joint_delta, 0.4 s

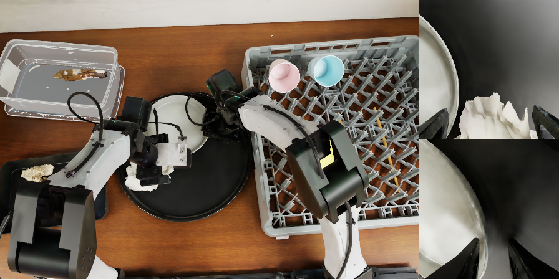R joints 29 126 88 -37 -16 46, 387 19 23, 9 36 -93, -23 -90 -37, 28. L joints -10 100 58 -43 18 78, 293 136 50, 1 -34 -94, -100 1 -1, 78. Camera 32 28 894, 36 -1 -93, -4 -100 -1

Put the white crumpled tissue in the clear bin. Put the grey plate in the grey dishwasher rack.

R500506509500505506501 L498503498501503492501
